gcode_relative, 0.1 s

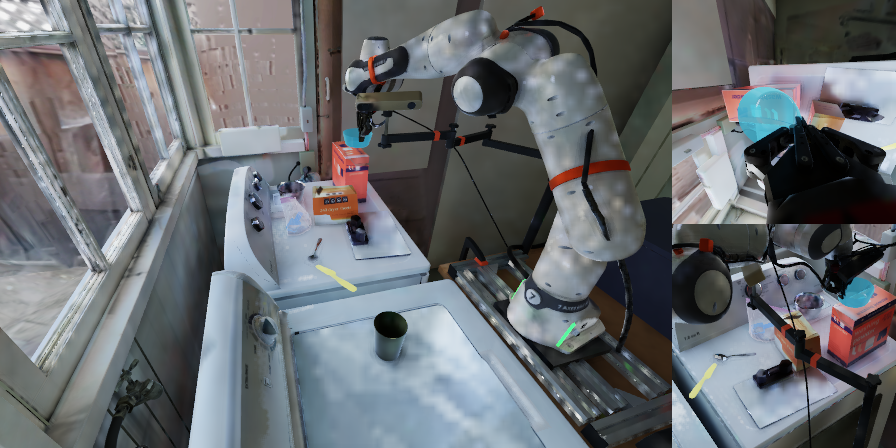R 237 -732 306, 1 -27 -96, 4 96 -27, 3. Camera 619 348 665, -21 -81 -55, -97 25 0

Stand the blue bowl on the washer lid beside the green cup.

G91 G1 X0.5 Y0.1 Z-0.4 A-0.2 B-0.1 C0.0 S0.0
